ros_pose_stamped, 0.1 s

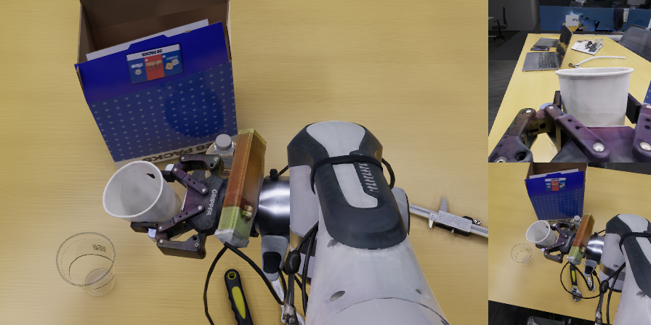R 456 299 259, 11 97 -20, 99 -11 2, 75. Camera 90 139 1001, 50 3 -86, 6 -100 0
pose: {position: {x: 0.4560, y: 0.2994, z: 0.2586}, orientation: {x: -0.572, y: -0.521, z: -0.477, w: 0.416}}
gripper: {position: 0.0748}

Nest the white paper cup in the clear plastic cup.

pose: {position: {x: 0.4452, y: 0.3597, z: 0.2289}, orientation: {x: -0.510, y: -0.529, z: -0.471, w: 0.489}}
gripper: {position: 0.0745}
